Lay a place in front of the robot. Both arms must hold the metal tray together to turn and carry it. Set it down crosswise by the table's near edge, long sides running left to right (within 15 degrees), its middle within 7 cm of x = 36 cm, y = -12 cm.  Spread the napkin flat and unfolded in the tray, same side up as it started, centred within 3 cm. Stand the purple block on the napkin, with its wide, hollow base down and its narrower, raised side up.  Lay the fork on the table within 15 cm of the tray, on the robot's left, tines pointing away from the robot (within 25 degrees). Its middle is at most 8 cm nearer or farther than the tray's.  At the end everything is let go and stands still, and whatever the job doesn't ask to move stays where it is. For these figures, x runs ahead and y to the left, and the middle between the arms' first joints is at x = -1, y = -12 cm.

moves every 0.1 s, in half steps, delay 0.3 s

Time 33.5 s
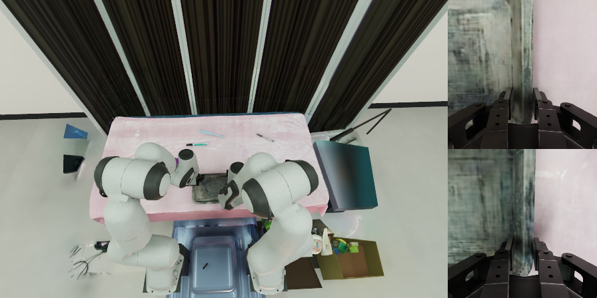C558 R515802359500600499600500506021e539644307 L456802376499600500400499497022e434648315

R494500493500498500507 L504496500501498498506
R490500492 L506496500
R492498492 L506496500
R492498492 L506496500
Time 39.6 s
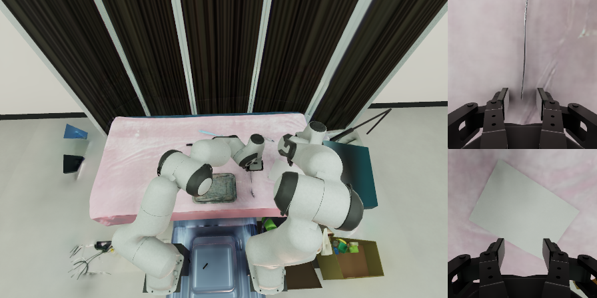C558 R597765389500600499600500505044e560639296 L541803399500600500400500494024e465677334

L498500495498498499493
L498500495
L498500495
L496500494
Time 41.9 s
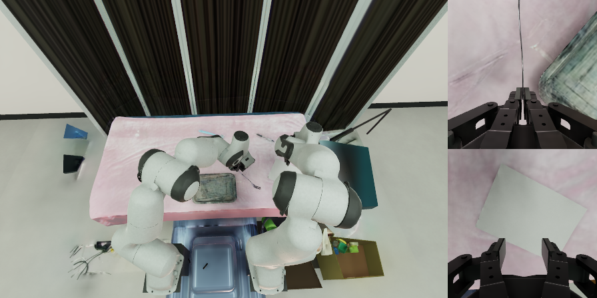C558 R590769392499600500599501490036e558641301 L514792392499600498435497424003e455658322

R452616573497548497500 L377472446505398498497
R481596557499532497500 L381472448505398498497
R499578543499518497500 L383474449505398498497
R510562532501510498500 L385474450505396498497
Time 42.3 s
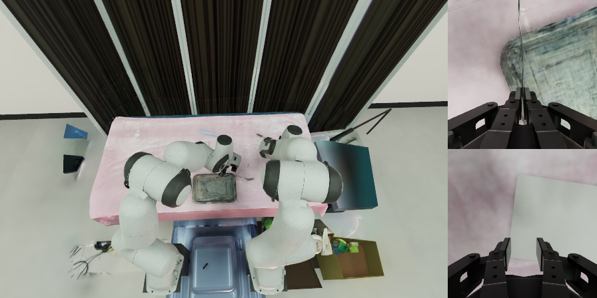C558 R575786400499600500592501461028e553646315 L495791386499600498483497401003e449651315

R511552526501506498500 L385476450505396498497
R510542524 L386476452506398496497
R509538521 L387476453506398496497
R509536521 L387478453506398496497
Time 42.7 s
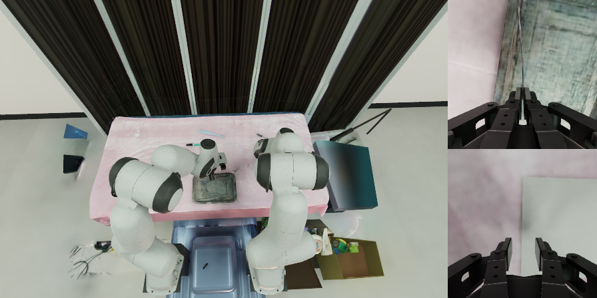C558 R574796403500600499589499455028e550652324 L473791379498600497543498410003e442645308

R509534519 L387478455508396497497
R509532519 L387478455507396499497
R508532516 L387478455505398498497
R508530518 L400488460507410499497
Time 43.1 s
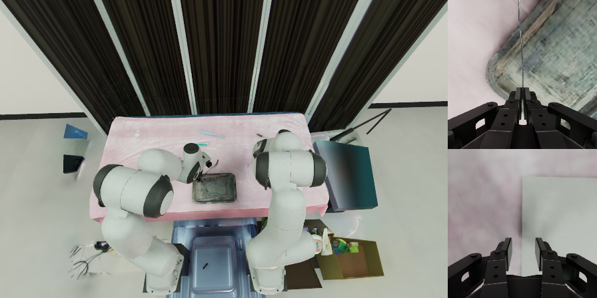C558 R574799403501600499589499454028e550653326 L457791374498600497579500439003e437642302

R508528518 L412498467507422499497
R508526518 L444522479507448499497
R509522519 L470542488507470499497
R509520519 L491552496504486500497
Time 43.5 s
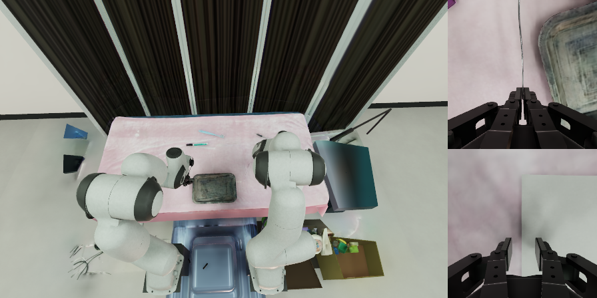C558 R574801402501600499589499454028e550654327 L440791368499600497599500485003e432640299

R509518519 L501560503503494499497
R509518519 L505552504
R508516516 L505544504
R506512511 L501530507
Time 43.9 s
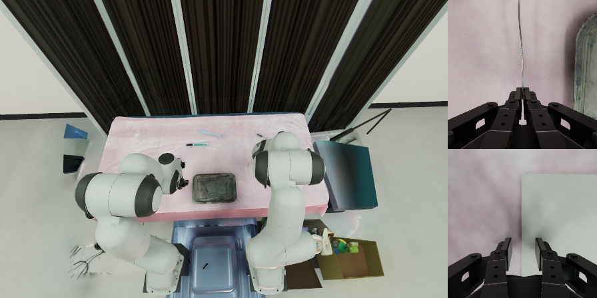C558 R574802402501600499588499453028e550655328 L436797365500600499600500500003e432641302

R504508506 L500520511
R503508503 L499512513
R502508501 L501506513
R502508501 L501506513
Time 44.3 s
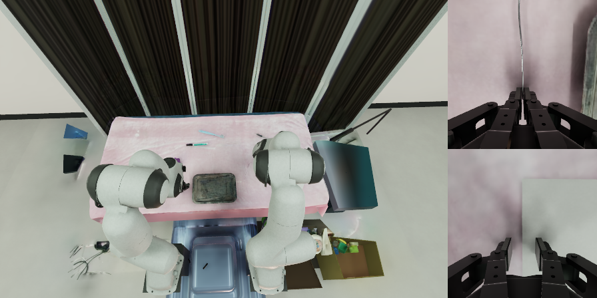C558 R575803404500600500588500453028e551656330 L436803363500600498600500500003e434644308

R501508498 L501506513
R501508498 L501506513
R501508498 L501506513
R501508498 L501506513
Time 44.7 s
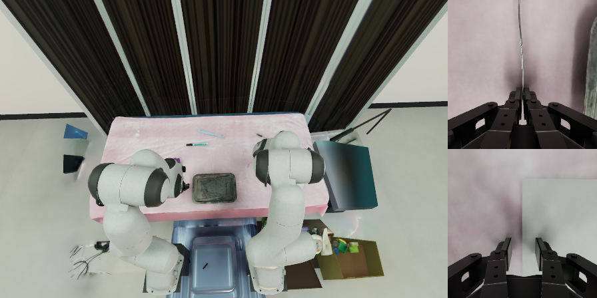C558 R575803405500600500588500453028e551656330 L436803363500600499600500500003e435644308

R501508498 L501506513
R501508498 L501506513
R501508498 L501506513
R501508498 L500502506502502501497
R501508498 L498498499500500500497
R500504500500500500472 L498498499500500500533
R500500500500500500472 L498498499500500500533
R495484496500500500475 L498480499500500500530
R488470493500500500484 L500462500500500500521
R479442483498498499491 L503424499500500500513
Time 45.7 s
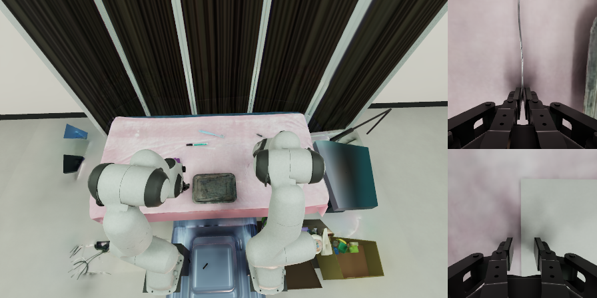C558 R576802405500600500588500453012e551656330 L436803363500600499600500501018e434644308

R471412475498498499491 L505390498501502498505
R447400456498490499491 L488366493
R427398435497486501491 L468356489
R403414410497478501491 L429358479
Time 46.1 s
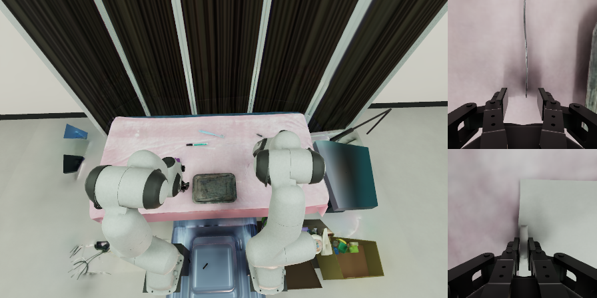C558 R574798407500600501589500455009e550653326 L435796364499600498600501501035e431641299

R387432392496474500491 L395366471503502497500
R378444382496470500491 L384382467
R375452378496468500491 L388396466505506498500
R375454378497466501491 L419422471505508498500
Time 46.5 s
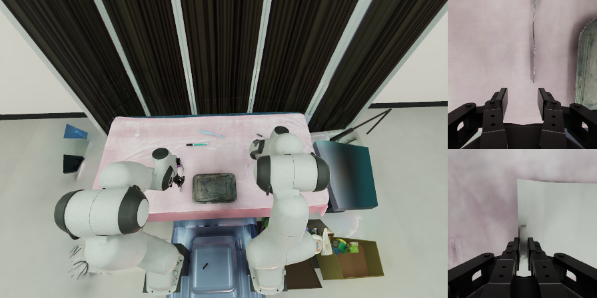C558 R563789402500600502594500465009e549648317 L427780365500600498600501502036e423638283

R379454380498466499491 L447444476504508500500
R382456383500466500491 L475466481502508501500
R382458388500468500491 L491482485499508502500
R383464397500472500491 L498490488499508502500
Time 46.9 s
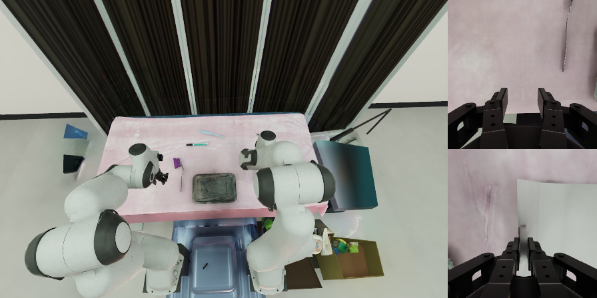C558 R544785389500600500599500484009e548642306 L412767362501600500600499502036e418638267

R381472405499478497491 L498494490499508502500
R380482419499484497491 L498492490499508502500
R377490431497488497491 L497492492499508502500
R378500445497494497491 L499492493
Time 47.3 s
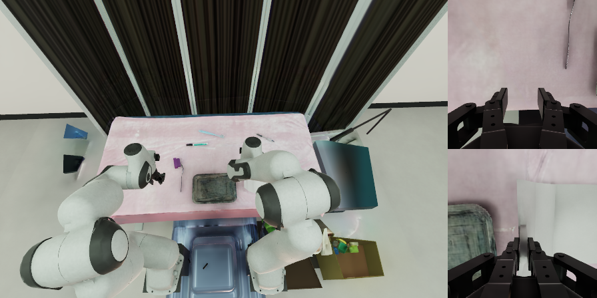C558 R522781378499600501600501502009e547639296 L411766361501600500600499502036e417638263

R375508456 L500492496
R378516471 L499494497
R378526480497504497491
R384536486497506497491
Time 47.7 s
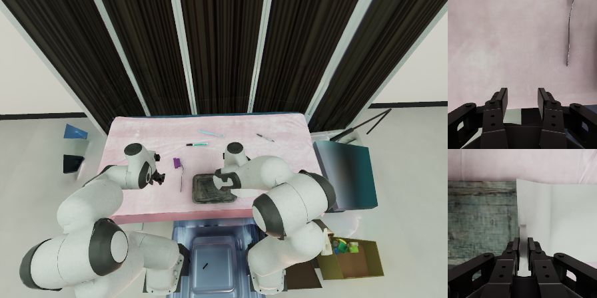C558 R505780371499600501600501508009e543639295 L411766360500600500600500499036e417638262

R390542489497506497491
R397548492497506497491
R403552494500504496491
R408554496
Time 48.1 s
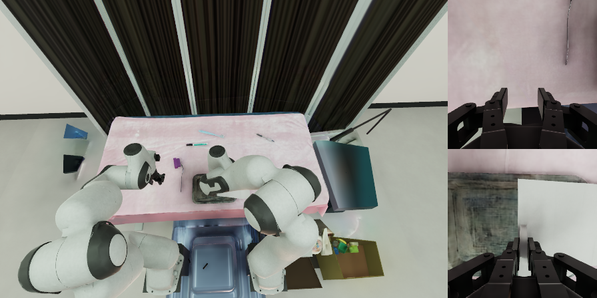C558 R486783369498600500600501508009e536642300 L411765360500600500600500498036e417639261

R410556497
R418552498
R425546499
R445534501
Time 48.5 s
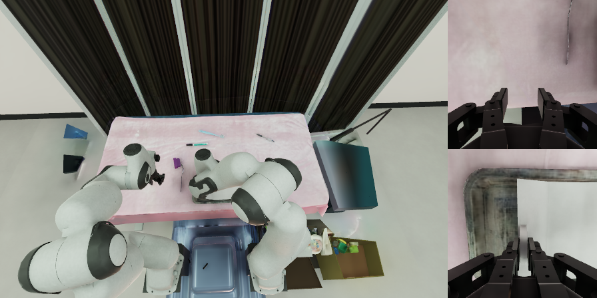C558 R471791367499600499600502508009e528647307 L411765360500600500600500499036e417639261

R460522503
R481510505503504497491
R492500503503504497491
R499494502503502497491
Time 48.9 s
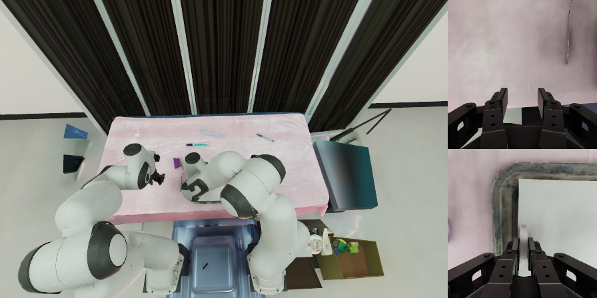C558 R461798367499600498600501507009e521652312 L411765360500600500600500499036e417639261

R502492501503502497491
R503492499503502497491
R505492498504502495491
R505492498
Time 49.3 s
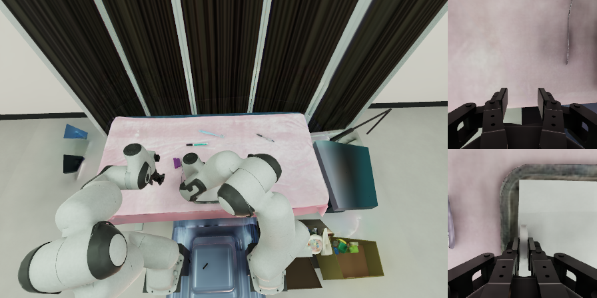C558 R460799367499600498600502507009e519653314 L411765360500600500600500499036e417639261

R503492497
R505492498
R506492500
R506492500
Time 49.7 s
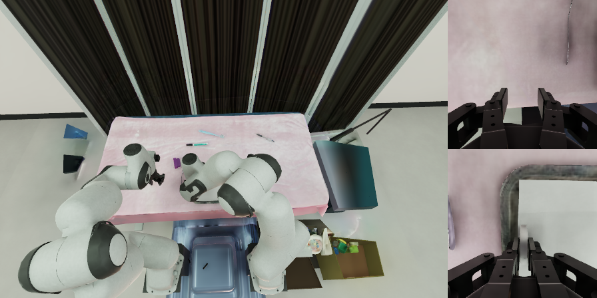C558 R459799367500600500600500506009e519653313 L411765360500600500600500499036e417639261

R507494499
R506496496
R507498494
R505500493
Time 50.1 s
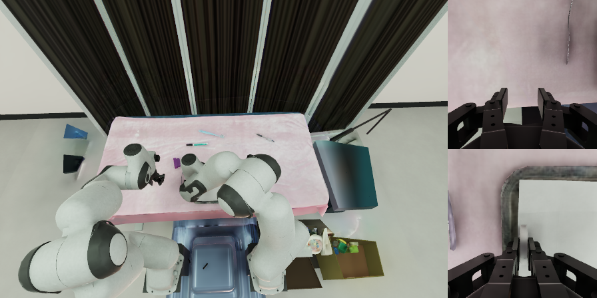C558 R460798368500600500600500506009e519653313 L411765360500600500600500499036e417639261

R504500495
R503500497
hold
hold
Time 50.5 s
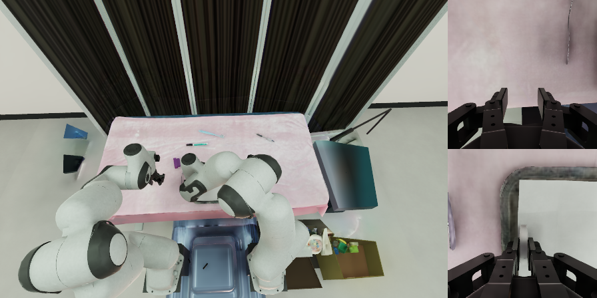C558 R460798367501600500600499506009e519653312 L411765360500600500600500499036e417639261

hold
hold
hold
R500500500499500502519
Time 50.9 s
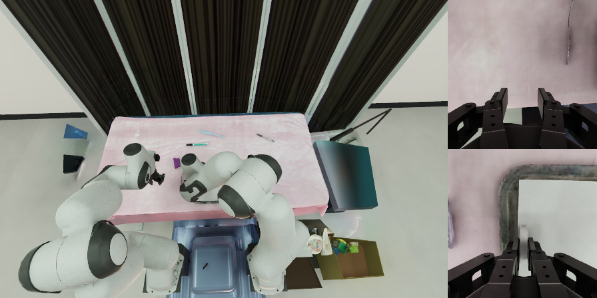C558 R460798367501600500600499506009e519652312 L411765360500600500600500499036e417639261

R500502500499500502519
R500502500499500502519
R500500500499500502511
hold
hold
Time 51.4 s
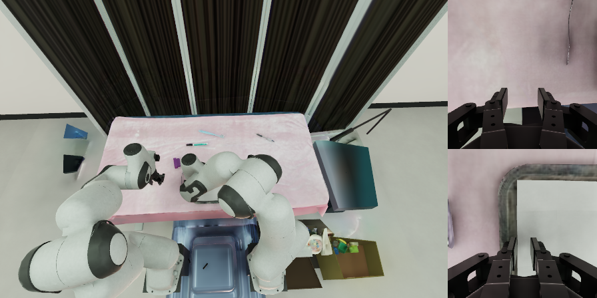C558 R460798367501600500600499506026e519652312 L411765360500600500600500499036e417639261

hold
hold
hold
hold
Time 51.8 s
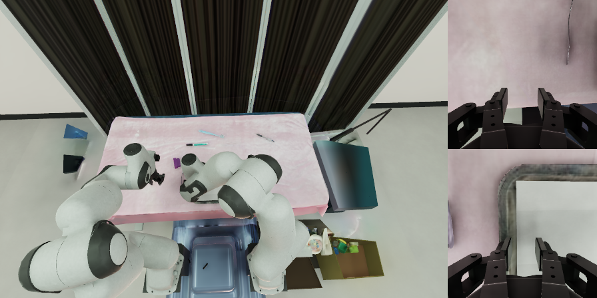C558 R461798367501600500600499506028e519652312 L411765360500600500600500499036e417639261

R496500498
R496502498
hold
hold
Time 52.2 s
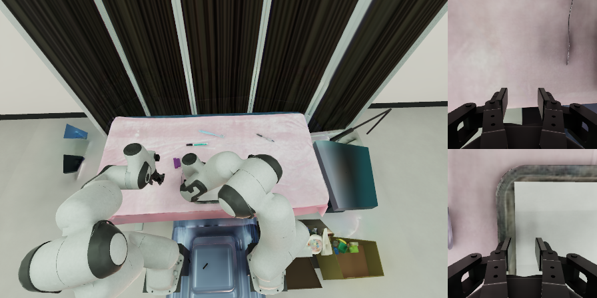C558 R461798367501600500600499505028e520652312 L411765360500600500600500499036e417639261

R497482501
R499464502
R506430500
R516402498
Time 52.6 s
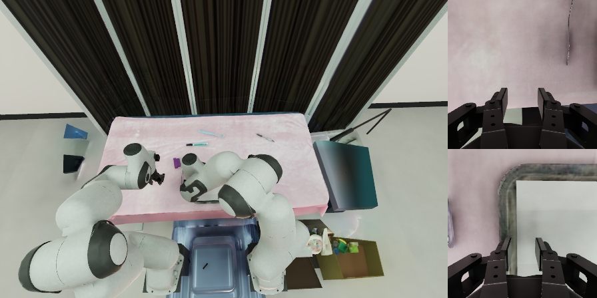C558 R460797367500600500600500506028e520652312 L411765360500600500600500499036e417639261

R559398494
R599406492
R642424486 L516516513
R670438482 L531530530500498500500
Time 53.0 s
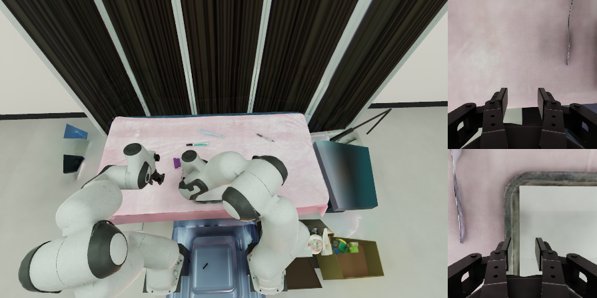C558 R462785368498600501600501506028e527647306 L411765360500600500600500499036e417638262

R682444481 L560560558500496500500
R682444479 L585584581498492499500
R679444477 L601602601496488500500
R674442477 L603614610493488501500
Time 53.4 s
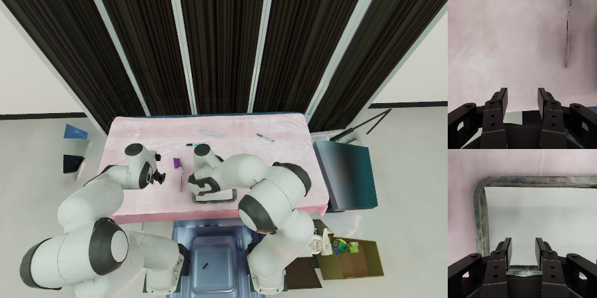C558 R485777369499600500600501506028e539640295 L415769365501600502600500498036e419638271

R659446478 L593616608492488503500
R643450480 L581614601494488504500
R607462482 L555602577497490503500
R576472484 L532586553497490501500
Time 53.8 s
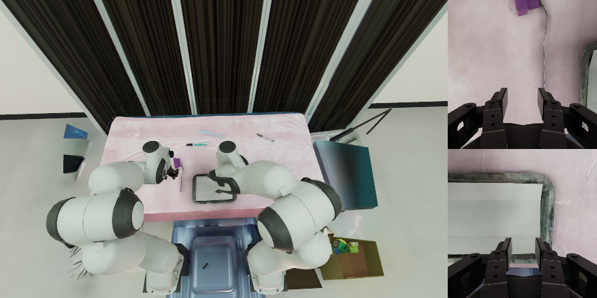C558 R508770368499600500600501506028e549637284 L429780376501600502600499500036e425639290

R542484487 L513566531498492499500
R521492491 L503550519498494499500
R511498494 L499536513
R510500496498498495500 L501528509
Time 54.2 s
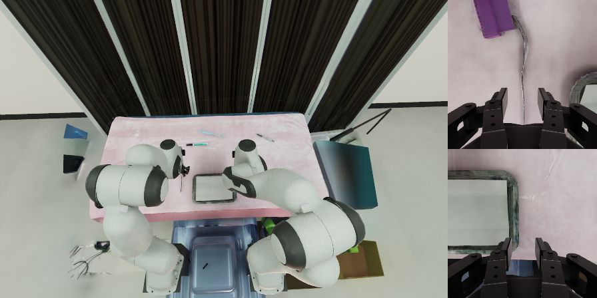C558 R522765366498600501600502505028e555637274 L436796385499600500600501503036e435645310

R510500498496498494500 L501520507
R510500498 L502518505
R507498499 L502516505
R504496502 L502514505
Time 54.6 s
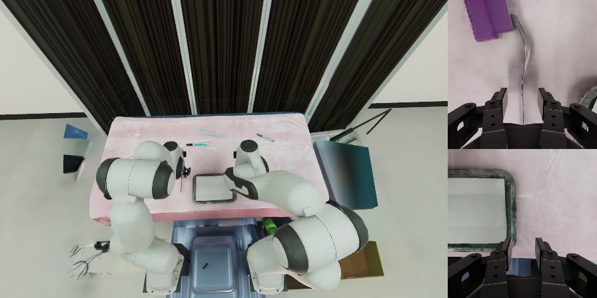C558 R522765366499600501600501506028e556637273 L435800385499600499600501503036e437648315

R498496504 L502514505
R496496505 L502512505
R494496504 L504508506
R495498502 L504506506
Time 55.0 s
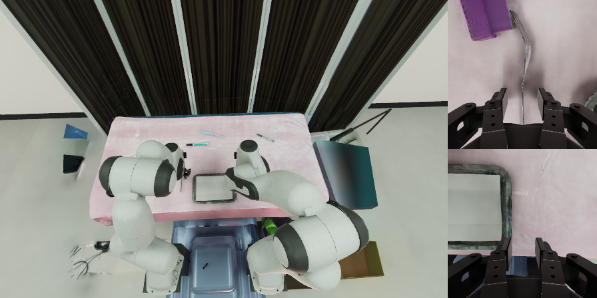C558 R524766365500600500600500507028e556637273 L435803385499600499600501503036e437649317

R496500500 L504504506
L504504506
L504504506
L504504506
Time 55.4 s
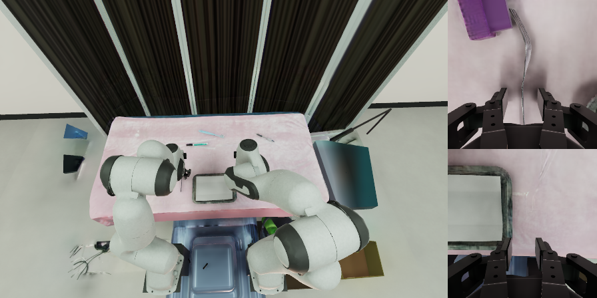C558 R523765365500600500600500507028e556637273 L435803385499600499600501503036e437650318

L504504506
L504504506
L504504506
L504504506
L501502503
L501498498500500500500
L501498498500500500464
L501498498500500500464
L496498498500498500468
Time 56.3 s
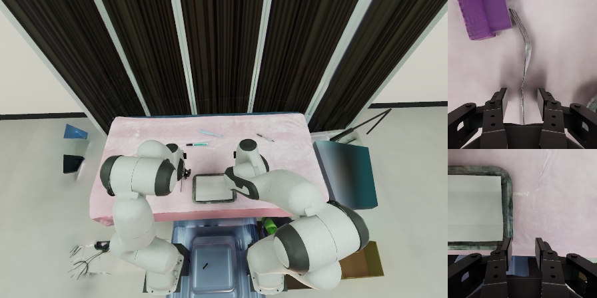C558 R523765365500600500600500506028e556637273 L435803385499600499600501503036e437650318

L490500498500496500476
L486500498500496500485
L486500496500496500494
L490500498
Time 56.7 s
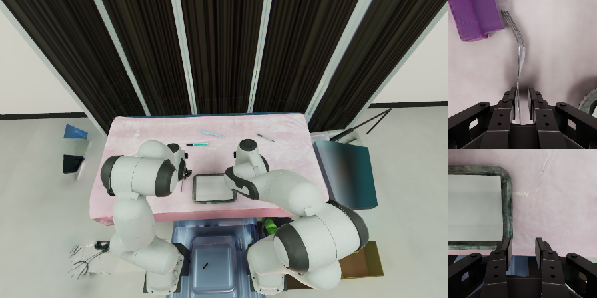C558 R523765365501600499600500506028e556637273 L437803385499600499600501501005e438650318

L497500497
hold
hold
hold
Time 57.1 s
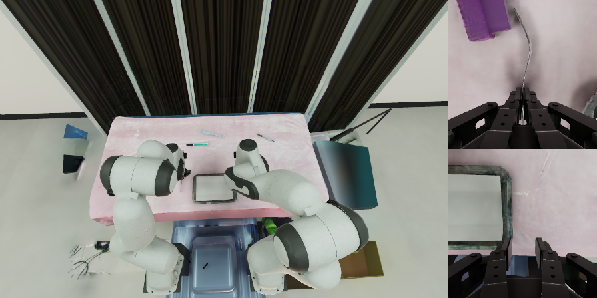C558 R523765365501600499600500506028e556637273 L436803385499600499600501502003e437649318

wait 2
L499484497
L499466497
L501452468500502500497
L508440440
L515450396498508499497
L520464363499508497497
L520490389499506497497
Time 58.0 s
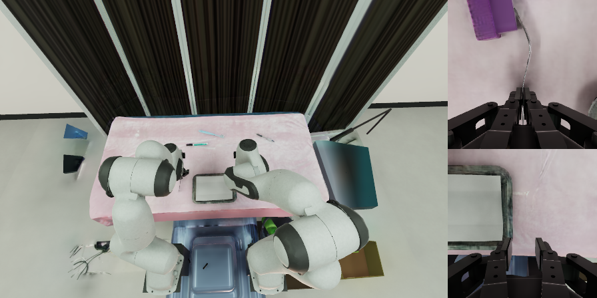C558 R523765365501600499600500506028e556637273 L433800381498600500600502502003e436647313

L517510427
L516516468
L517518490
L515516500
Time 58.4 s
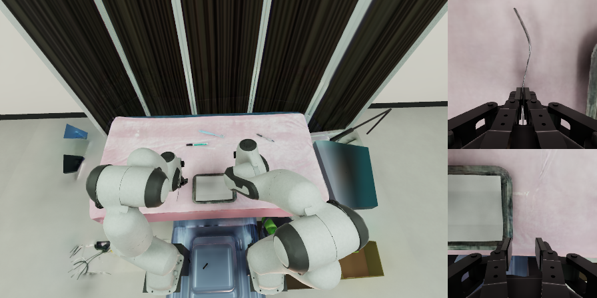C558 R523765365501600499600500506028e556637273 L434800366498600498600502500003e434644307

L513516501
L510512502
L510508502
L509506504
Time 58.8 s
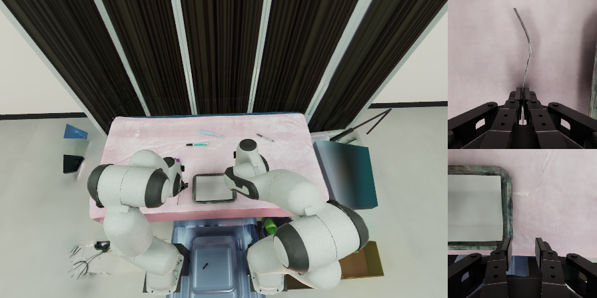C558 R523765365501600499600500506028e556637273 L434803364499600499600501500003e435644308

L509506504
L509506504
L509506504
L509506504
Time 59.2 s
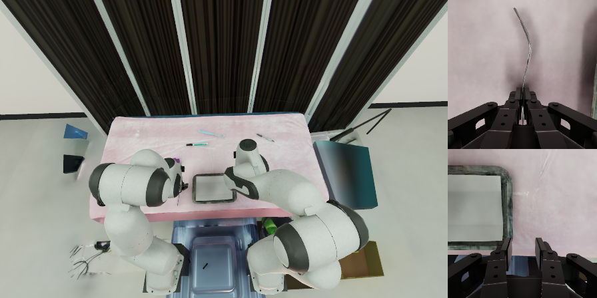C558 R523765365501600499600500506028e556637273 L434803364499600499600501500003e435644309

L509506504
L509506504
L509506504
R478506510496510505500 L504502502
R457512521492520508500 L500498500500500500497
R409522542482538516512 L500498500500500500533
R369532558474552522512 L500498500500500500533
R343540571468560524517 L501498498500500500530
R331548577462564523509 L506498500500502500521
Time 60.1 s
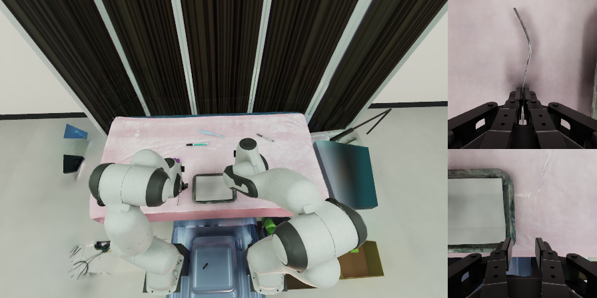C558 R517766368495600497600505495035e553637280 L434803364499600499600501501010e435644309

R329550578460566524516 L508482501500502500513
R328548580459566526508 L508466501500502500505
R328544580461566527516 L508430501
R328540580461566527508 L509398499
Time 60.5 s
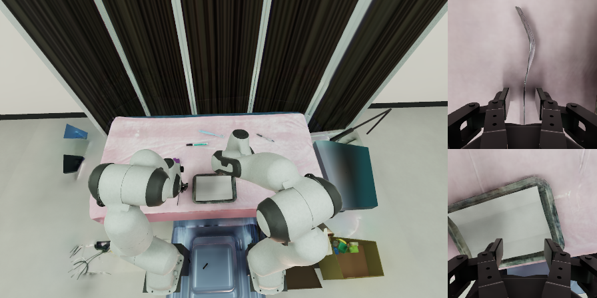C558 R495771379479597486591514461052e543641298 L433803364498600499600502500035e434644307

R325534581462566528515 L492380492
R323530580462566529508 L475372487
R323528582464566530514 L433384479
R325526583463566532508 L395400471500498496500
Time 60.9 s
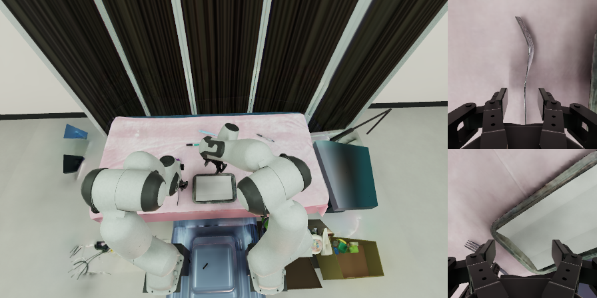C558 R472779390461590481570515430069e532650315 L433793366497600499600503499036e429640297

R326528585465566533511 L366414468
R328532591465566531505 L353422467502502496500
R351532583471558527500 L352426466
R372528572477550525500 L354428470
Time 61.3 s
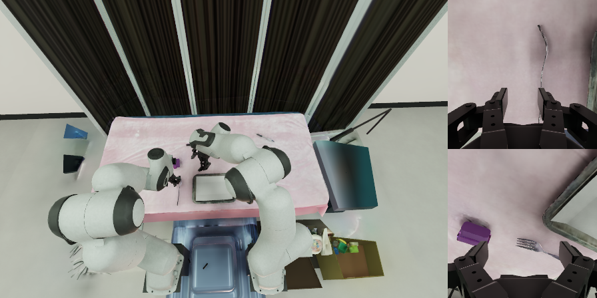C558 R451784398445582482544510411081e524660326 L420781365498600499600502501036e421638282

R413512553485532520500 L372434475
R445494538492520514500 L385438480
R466478529496510509500 L417450487
R474468522499508508500 L439462490
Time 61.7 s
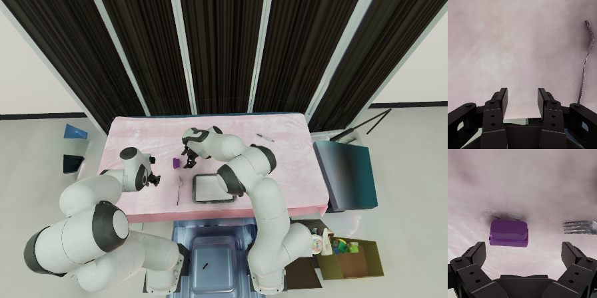C558 R434792406434574487519501402085e519670334 L398772361500600501600500501036e415638270

R476466516501506509500 L466474492496504500500
R478470512501504509500 L482484492496504500500
R484476508500502506500 L488488493496504500500
R490484502 L490488492
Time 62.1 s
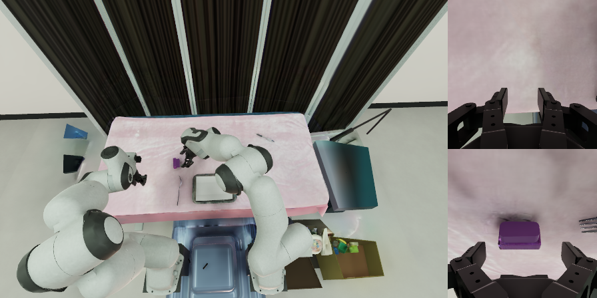C558 R431792409432572489515499401085e518674336 L387767360500600502600500500036e414638265

R496492498 L492488492
R500496496 L492488492
R502498496 L492488494
R502498496 L494490498
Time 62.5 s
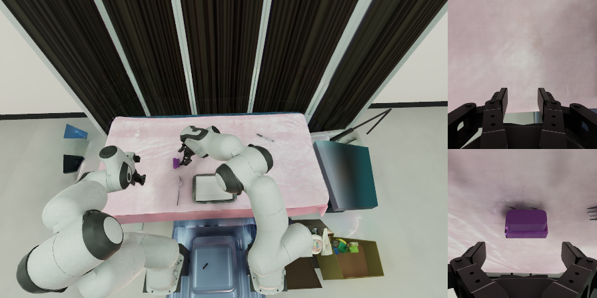C558 R429789411430571490514500401085e518674336 L387767360500600501600500500036e414638264

R502498496 L498494499
R502498496
R502498496
R502498496
